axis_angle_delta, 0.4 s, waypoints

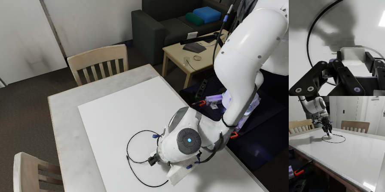R 563 60 51, 3 -31 -95, 99 11 -1, 46. Camera 759 296 788, -32 -60 -74, -88 47 0

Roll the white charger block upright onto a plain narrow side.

position: -0.1 -0.8 0.5; rotation: 0.99 0.11 0.02 29.1; gripper: 0.6
